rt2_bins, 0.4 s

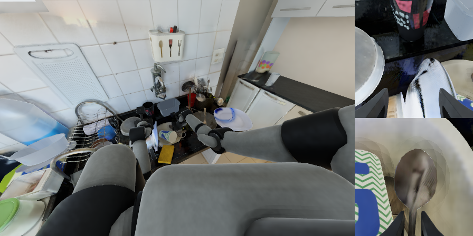R 568 107 -39, 20 48 -85, 59 -75 -28, 15. L 503 276 127, 81 12 -57, 15 -99 1, 45. Base. Camera 62 59 609, 70 2 -72, -1 -100 -4

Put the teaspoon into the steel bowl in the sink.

0 130 128 130 128 127 127 255 128 128 128 128 128 128 125 128 128 128
